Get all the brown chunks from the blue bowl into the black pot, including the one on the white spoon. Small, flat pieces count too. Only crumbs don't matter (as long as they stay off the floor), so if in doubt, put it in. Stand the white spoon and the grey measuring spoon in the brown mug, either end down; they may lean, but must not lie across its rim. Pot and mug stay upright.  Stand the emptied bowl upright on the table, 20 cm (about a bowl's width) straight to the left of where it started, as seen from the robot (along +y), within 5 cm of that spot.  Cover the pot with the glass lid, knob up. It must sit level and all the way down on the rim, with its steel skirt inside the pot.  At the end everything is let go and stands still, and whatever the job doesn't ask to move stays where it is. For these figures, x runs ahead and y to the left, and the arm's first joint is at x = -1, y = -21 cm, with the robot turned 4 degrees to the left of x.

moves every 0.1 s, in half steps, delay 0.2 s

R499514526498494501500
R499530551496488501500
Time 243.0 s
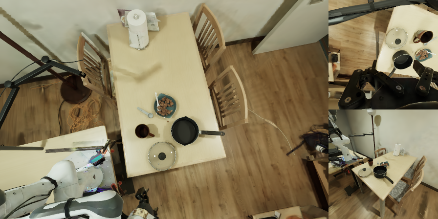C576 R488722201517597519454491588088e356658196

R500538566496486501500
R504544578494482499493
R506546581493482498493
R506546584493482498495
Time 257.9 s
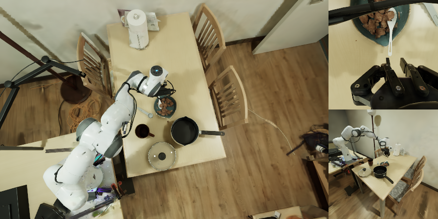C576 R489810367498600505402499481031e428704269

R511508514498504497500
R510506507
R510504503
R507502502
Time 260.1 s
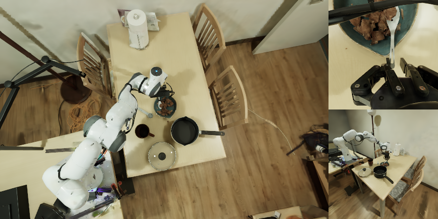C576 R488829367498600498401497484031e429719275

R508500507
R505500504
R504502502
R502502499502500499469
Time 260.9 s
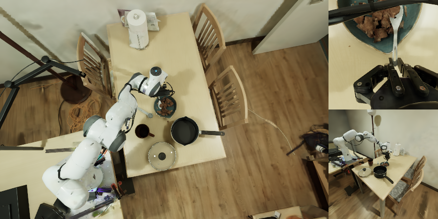C576 R490829369500600499401500484012e428719275

R498500497500500500489
R498500497500500500489
R498500497
R498500497
R498500497
R498500497
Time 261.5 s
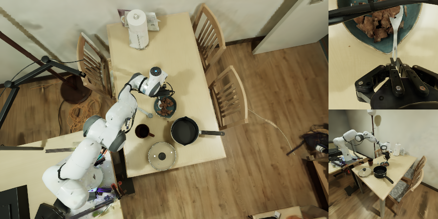C576 R490829369500600500401500484012e428719275

R498494497
R498488497501500502490
R499466496510500503490
R501444494518500504490
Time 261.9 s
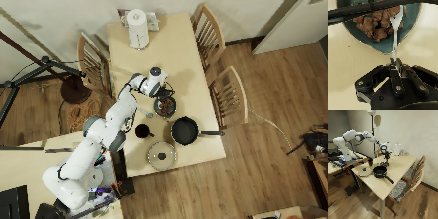C576 R489829368500600500401500484012e429717274

R501430494532500509490
R497422492542500513490
R493422490549498515490
R492426486552496516490
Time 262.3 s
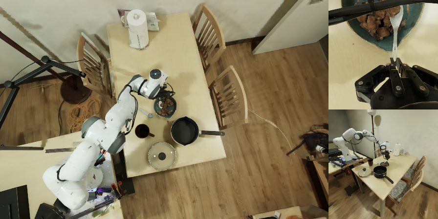C576 R491824370501599512401503485012e431711270

R488430481552496516490
R489432478552496513490
R494434472554496512490
R497436467553496510490
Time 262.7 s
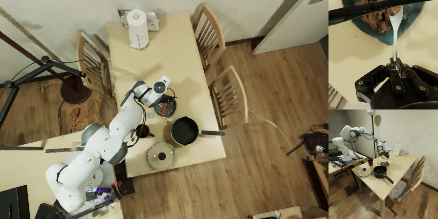C576 R492816368495593538401501486012e437701258

R501438462554496509490
R507438460554496509490
R513438465557498509490
R520440470559500508490
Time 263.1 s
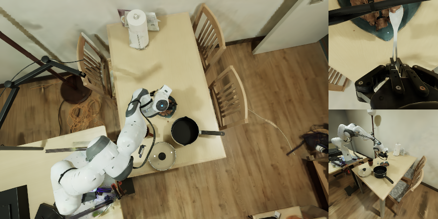C576 R490809362490580559401499484012e446698241

R525424481553502507490
R530406490548502506490
R523382487536500505490
R514364482527500502490
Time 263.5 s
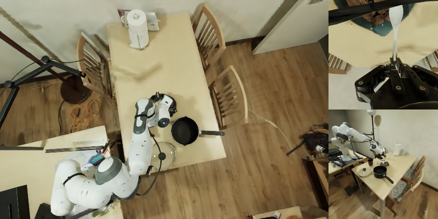C576 R489803356486566574402499483012e453701223

R493362455516494501490
R474366429507488500490
R459380400500484497490
R452388384498482497490
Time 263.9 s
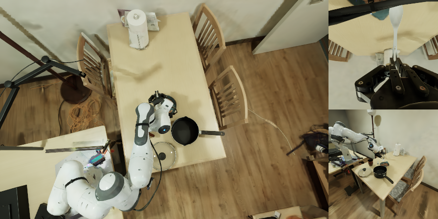C576 R488788353484557581402499481012e454700209

R454412384495482496490
R458432392495482496490
R463444402496484495490
R483452435499488496490
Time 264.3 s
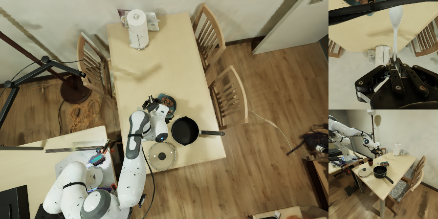C576 R478775339477557579404498473012e446689196

R486458438499490496490
R486462435501488494490
R480464427501486494490
R494464442502488493490
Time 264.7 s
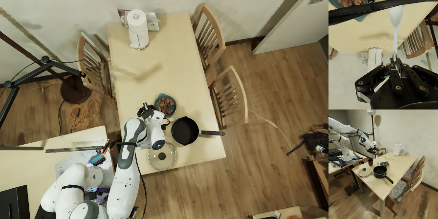C576 R469774326471560575406497466012e438682186

R494468439502488493490
R492474436502488493490
R488476431501486492490
R498474444501488492490
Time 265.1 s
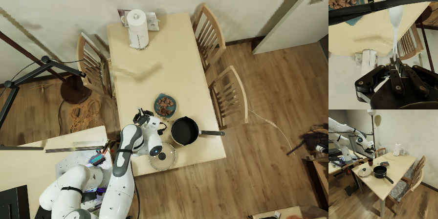C576 R463774317468561572408496462012e433680181

R504476449501488492490
R508476458503490490490
R512474463503490490490
R516472468504490492490
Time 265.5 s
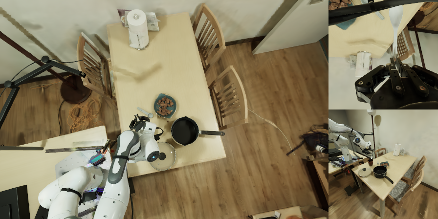C576 R457776309464562569410496457012e428678176

R521470474504492492490
R524470479506492491490
R527468482506494491490
R528468484506494491490
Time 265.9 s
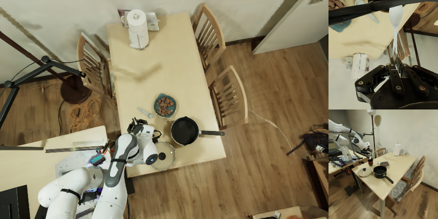C576 R453778304462563568411495455012e425678173

R531468484506494491490
R531468484506494491490
R534466489506494491490
R537464492506494491490
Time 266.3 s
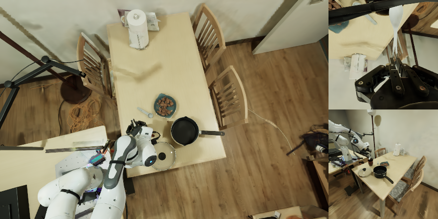C576 R451779301461563567412495453012e423677172

R540462497507496492490
R542460498507496492490
R542460498507496492490
R542460498507496492490
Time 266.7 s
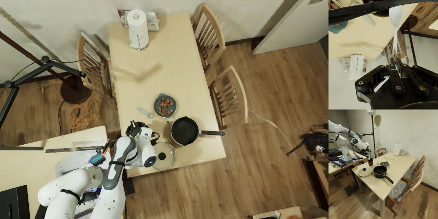C576 R450779300461564567412495453012e423677171

R538466501505498494490
R528476501
R514488502
R504496502
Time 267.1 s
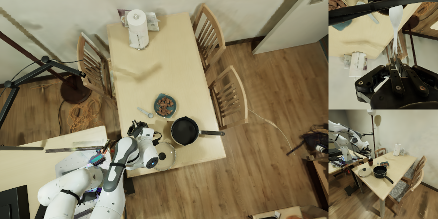C576 R454776300462563568412499452012e422677170

hold
hold
hold
hold
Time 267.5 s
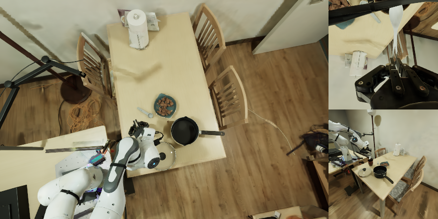C576 R456774300462563568413500451012e422677171

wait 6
R500532503
R501562502
R504572502
R505584504
R506588505
R506588508
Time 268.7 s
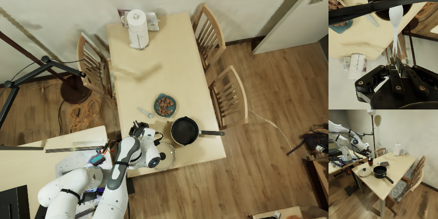C576 R455782299461564567413498451012e425678173

R506568511
R505558514507500500490
R505550514507500500490
R507548512507502500490
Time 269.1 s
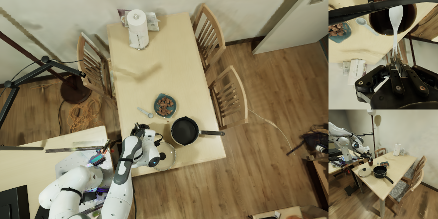C576 R455794299462565566413498451012e431681176

R504544512507502500490
R502538513507500500490
R501532512
R501530512
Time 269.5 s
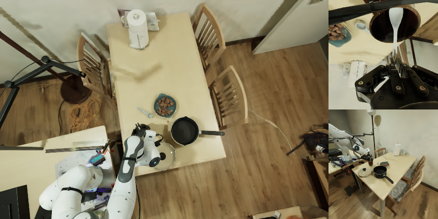C576 R456801299462564566413498451012e435685177

R501528512
R501530512
R500530513
R498524511
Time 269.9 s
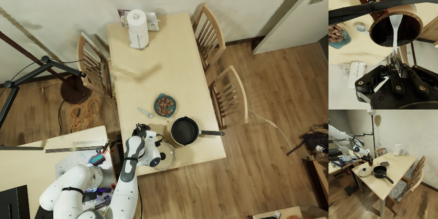C576 R456803299462564567413498451012e437687177

R498518511
R498514511
R498512511
R497514510503500498519
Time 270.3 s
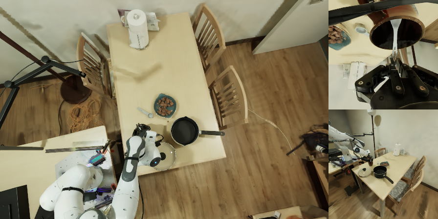C576 R456805299461563567413498451012e439688177

R497514510502500499519
R496510508503500500519
R498506507501502502510
R501502504
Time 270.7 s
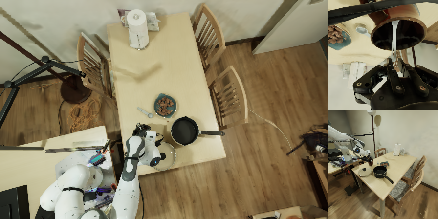C576 R456806300462564567413500451029e439690177

hold
hold
hold
hold
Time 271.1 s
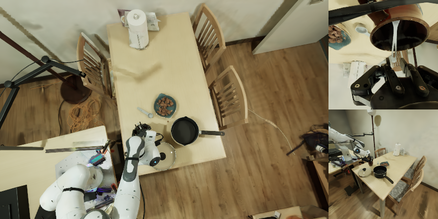C576 R456807300462562568413500451031e440692176

hold
hold
hold
hold
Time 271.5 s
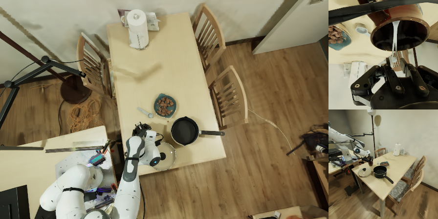C576 R456806300462563568412499452031e440692176

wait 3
R503464488
R509428478
R509416483491494492500
R502422483482490486500
R490460500471486479506
R482494516464482472506
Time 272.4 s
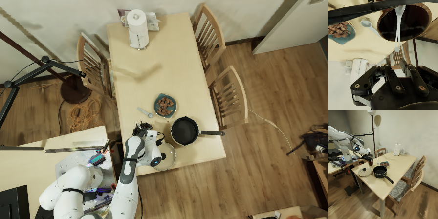C576 R459797301464563568412502452031e436687176

R481516527459480469507
R487524535456482466500
R500522540457482460500
R511520537456484458500
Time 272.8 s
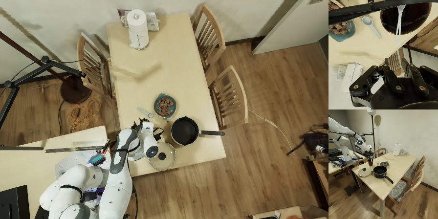C576 R455795306467578553418504442040e430674191

R517516535458484459500
R521510534460486457500
R522506536461486459500
R521502537461486459500
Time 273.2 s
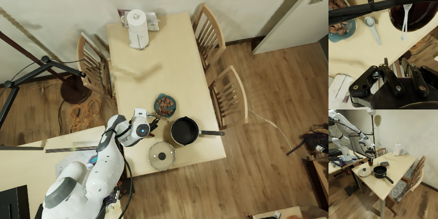C576 R453798314478592533426506433040e424666212

R516508538462486463500
R512516536462486466500
R511536534462488466500
R511556534461488469500
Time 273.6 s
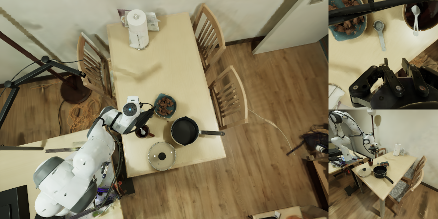C576 R453798322495599516433509426040e417663227

R510582533464490472500
R507600532467492480500
R508608527471494485500
R512606519474496489500
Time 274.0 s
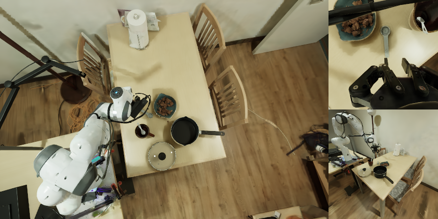C576 R453802328515599500441509419040e415666239

R513596510477496493500
R512584506481498495500
R511572502484500495500
R510564497485500497500
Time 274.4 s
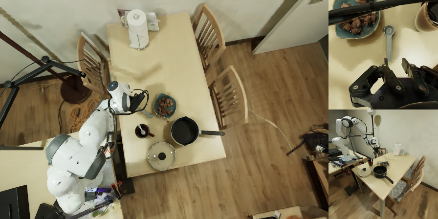C576 R452812333524597491446505416040e419674249

R510558493486500498500
R508554491486500498500
R509552488487500500500
R508552487487500500500
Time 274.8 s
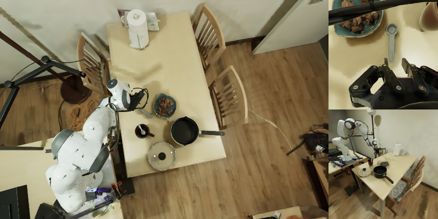C576 R453817336528595488447504415040e420678254

R506552485487502500500
R505548484489502498500
R504542482490502500500
R504538479491502502500
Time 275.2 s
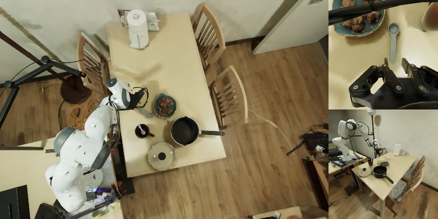C576 R453819337529594486448503415040e421680257

R506534478491502502500
R507534477491502502500
R506534475490504503500
R505532481492502503500
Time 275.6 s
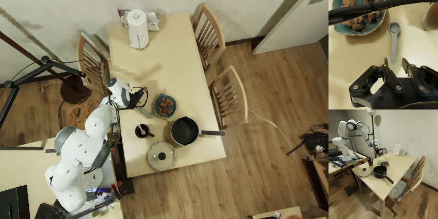C576 R453820337530594485448503415040e421681258

R502522489
R500512497
hold
R501494502
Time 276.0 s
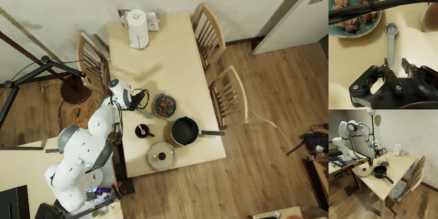C576 R453825334529594481447500415040e422684259

R500494500
R499494498
R498496497
R499496496
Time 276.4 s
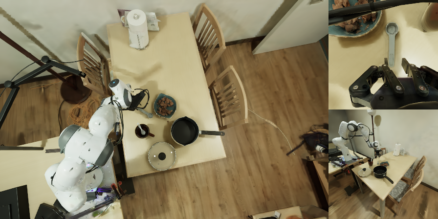C576 R454825335529594481447500415040e423684259

R499496496
R499496496
R499496496
R499496496
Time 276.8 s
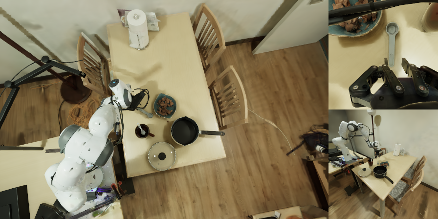C576 R454825335529594481447499415040e423685260

R505524494
R510554490
R508556491
R506570498
R505574506
R506570511506504501500
R507568515506504501500
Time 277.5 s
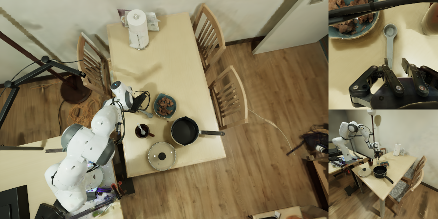C576 R455830331529593479448497414040e424687261

R505552519507504500500
R503538520507504500500
R500526520507504500500
R500518520507502500500
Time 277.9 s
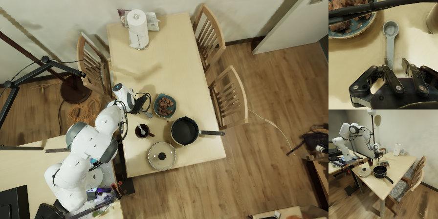C576 R456837330529593479448497415040e426691263

R499518518507502500500
R501518517507502500500
R500518513506502501500
R499514508
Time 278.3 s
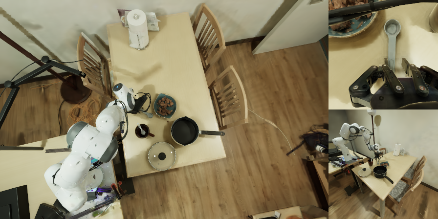C576 R456838332529593480448498415040e426692263

R501508504501502502461
R501502502500500500461
R501498502500500500464
R500496500500500500473
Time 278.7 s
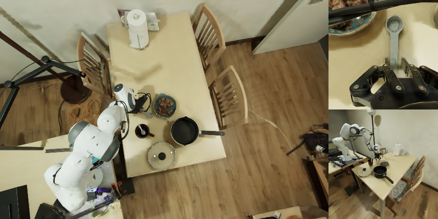C576 R456840333529594481447499415027e426693264

R499496498500500500482
R499498498500500500483
R499498498500500500483
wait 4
R499490498
R499482498
R499452498
R498424497
R497384490500498507490
